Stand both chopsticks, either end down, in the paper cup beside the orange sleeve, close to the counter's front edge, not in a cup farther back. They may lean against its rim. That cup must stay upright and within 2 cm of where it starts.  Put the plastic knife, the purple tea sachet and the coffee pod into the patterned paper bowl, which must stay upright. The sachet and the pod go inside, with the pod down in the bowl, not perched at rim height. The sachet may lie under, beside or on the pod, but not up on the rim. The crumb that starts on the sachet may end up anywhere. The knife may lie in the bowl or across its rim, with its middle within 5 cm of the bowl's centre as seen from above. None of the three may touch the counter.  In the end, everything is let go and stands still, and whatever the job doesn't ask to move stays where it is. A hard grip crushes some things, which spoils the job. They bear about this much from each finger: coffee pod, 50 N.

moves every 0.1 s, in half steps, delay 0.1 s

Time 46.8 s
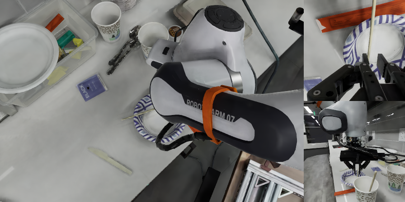C571 R506679308474596490537500407021e571551227

R504544506
R503526508
R501510507
R499500506
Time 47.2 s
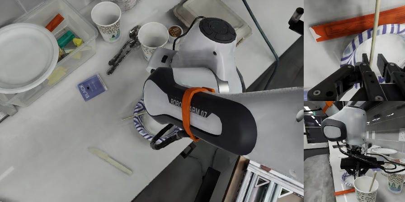C571 R507685308476597490537500407021e564552229

R498496506
R498496506
R498496504500500500479
R498498504500500500479
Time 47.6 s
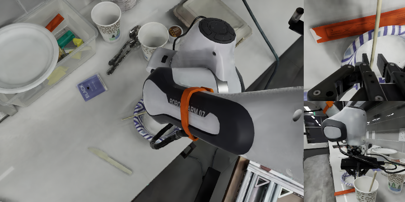C571 R507685309476597491537500407019e563552229

R499498502500500500481
R500500500498500499491
hold
hold
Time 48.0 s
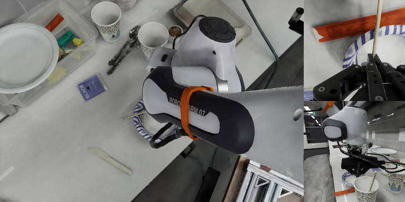C571 R506685309476597491537501407004e563552229

hold
hold
hold
hold
hold
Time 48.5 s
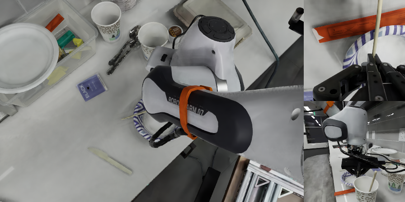C571 R506685309476597490537500407004e563552229

R501490498
R501478498
R500448500
R501418498
